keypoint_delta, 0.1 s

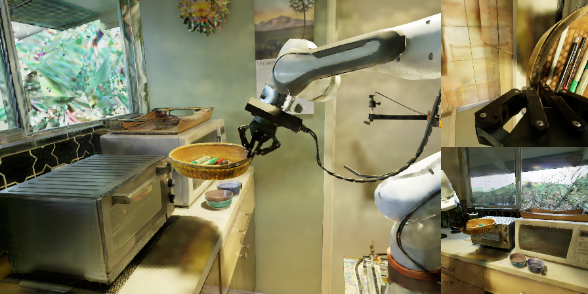R 73 226 818, -40 91 12, -88 -42 24, 6. Camera 741, -1 22 98, 100 5 0

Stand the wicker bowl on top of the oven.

R473443494498498501509503499
